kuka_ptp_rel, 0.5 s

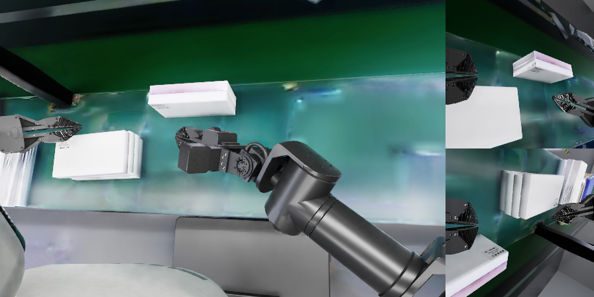R joints -8 -35 50 -111 6 13 23, 347 80 96, 35 82 -45, 91 -20 35, 0. L joints 21 50 15 -94 5 -17 -67, 365 337 128, 32 -69 -65, -94 -15 -29, 0. Camera 152 -199 771, 23 24 -94, 5 -97 -23

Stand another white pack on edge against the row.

R: PTP_REL {A1 3.44, A2 13.93, A3 -4.17, A4 -3.20, A5 -13.49, A6 21.07, A7 -0.97}
L: PTP_REL {A1 9.45, A2 -0.85, A3 12.62, A4 -3.54, A5 15.56, A6 32.62, A7 -5.32}
